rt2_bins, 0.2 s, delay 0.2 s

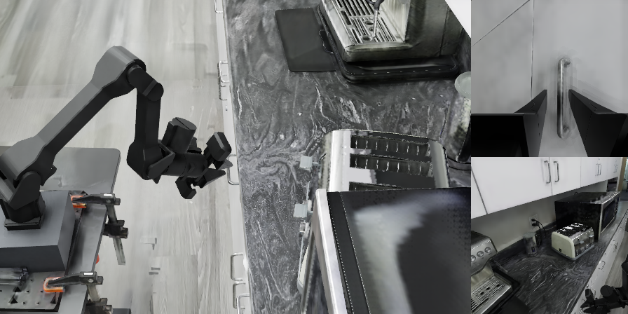R 392 265 -125, 75 40 -52, 56 2 83, 28. Camera 355 -771 864, 4 74 -68, 100 -6 0

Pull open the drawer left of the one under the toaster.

0 128 128 128 128 128 128 255
